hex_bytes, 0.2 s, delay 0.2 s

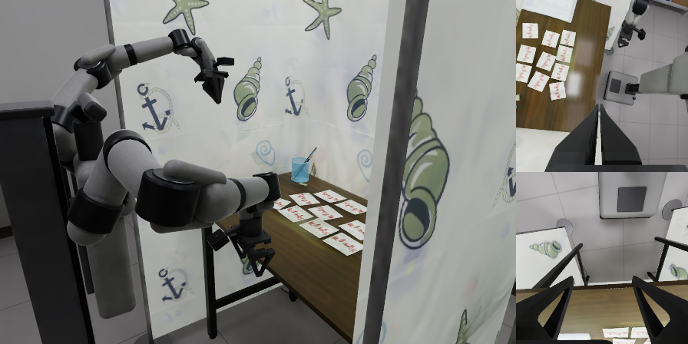R -19 537 791, -1 100 -2, -47 2 88, 89. L -131 187 1202, 28 83 -49, -74 -14 -66, 3. Base. Camera 616, 0 34 94, 100 0 0

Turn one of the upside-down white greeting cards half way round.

80080080080080080002E800800800800800800FA888080B7DD
